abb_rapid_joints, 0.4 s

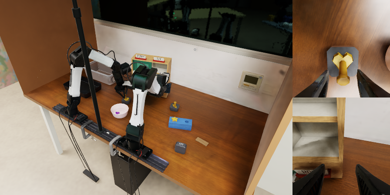R joints 10 108 51 37 -6 -2, 502 -147 137, 90 26 -35, 27 -96 0, 52. L joints -19 107 70 -44 12 49, 332 90 62, 7 -27 -96, -94 -34 3, 45. Camera -598 -742 901, 67 47 -57, 57 -82 -1
T_ROB_R: MoveAbsJ [9.7,108.2,50.7,36.8,-5.8,-2.2], vmax, fine, tool0;
T_ROB_R: g_MoveTo 52.0;
T_ROB_L: MoveAbsJ [-19.1,106.6,69.7,-43.5,12.2,48.8], vmax, fine, tool0;
T_ROB_L: g_MoveTo 45.1;

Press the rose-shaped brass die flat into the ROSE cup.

T_ROB_R: g_MoveTo 51.4;
T_ROB_L: MoveAbsJ [-18.9,106.6,68.9,-43.1,12.3,48.9], vmax, fine, tool0;
T_ROB_L: g_MoveTo 43.9;
